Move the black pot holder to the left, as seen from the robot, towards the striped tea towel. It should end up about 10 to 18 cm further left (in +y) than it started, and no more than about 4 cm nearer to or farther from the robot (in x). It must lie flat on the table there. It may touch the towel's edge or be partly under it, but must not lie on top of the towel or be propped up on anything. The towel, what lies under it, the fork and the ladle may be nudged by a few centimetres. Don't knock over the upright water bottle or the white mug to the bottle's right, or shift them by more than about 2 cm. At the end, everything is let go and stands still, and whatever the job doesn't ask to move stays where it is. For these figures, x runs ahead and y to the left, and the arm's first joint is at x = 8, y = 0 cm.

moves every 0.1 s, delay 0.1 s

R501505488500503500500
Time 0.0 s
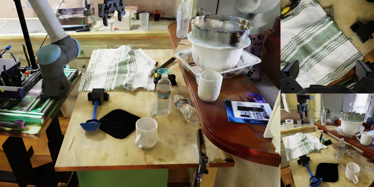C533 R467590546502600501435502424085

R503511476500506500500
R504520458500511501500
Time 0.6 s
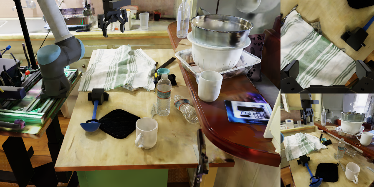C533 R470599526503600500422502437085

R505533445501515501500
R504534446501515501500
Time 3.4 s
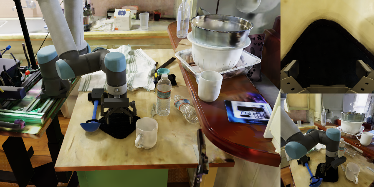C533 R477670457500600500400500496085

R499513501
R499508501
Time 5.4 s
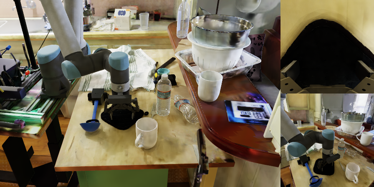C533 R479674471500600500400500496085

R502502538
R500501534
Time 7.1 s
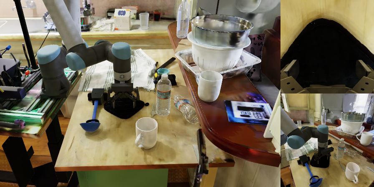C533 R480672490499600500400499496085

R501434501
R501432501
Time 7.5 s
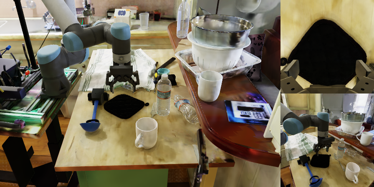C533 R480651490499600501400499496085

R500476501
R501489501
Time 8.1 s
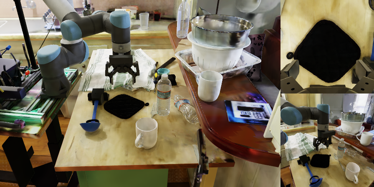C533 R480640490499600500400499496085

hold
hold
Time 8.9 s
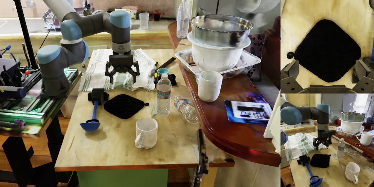C533 R480640490500600500400500496085

done
